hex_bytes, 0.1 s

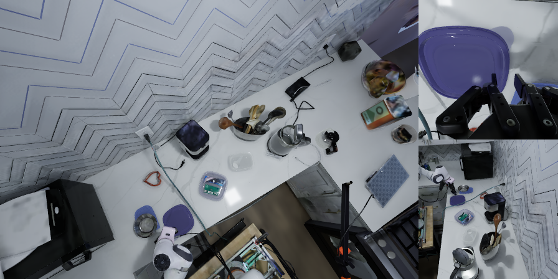R -238 1299 -144, -12 96 24, -85 2 -52, 34. Camera 1348, 0 95 30, 100 0 0

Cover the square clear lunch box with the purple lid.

7FF80283C8008008009D8
